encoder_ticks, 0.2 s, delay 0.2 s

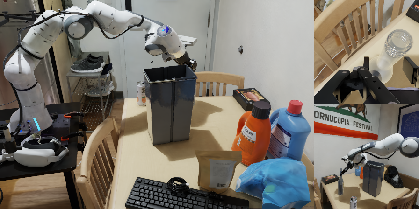R joints -3 42 8 -81 35 154 116, 854 72 243, 56 34 -76, 57 -82 5, 52. Camera 356 -1301 850, 19 84 -50, 98 -22 -1
2012,2525,2134,1121,2449,3801,3371,52

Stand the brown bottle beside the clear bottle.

2014,2479,2121,1092,2436,3773,3387,58
